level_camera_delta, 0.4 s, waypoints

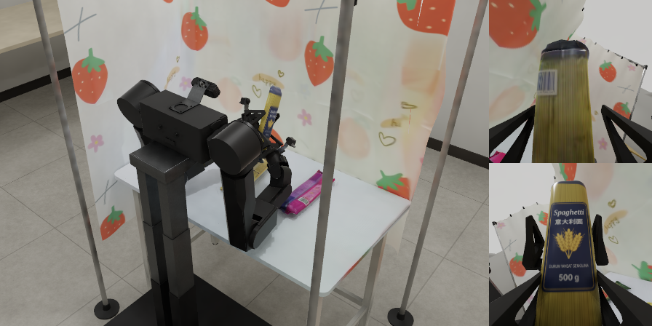R 68 995 1648, -38 -54 75, 56 51 65, 65. L 94 924 1668, 79 -56 -25, -56 -49 -66, 99. Camera 1225, 0 56 83, 100 0 0

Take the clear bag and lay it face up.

R519512484484509493459 L455506535500500501501
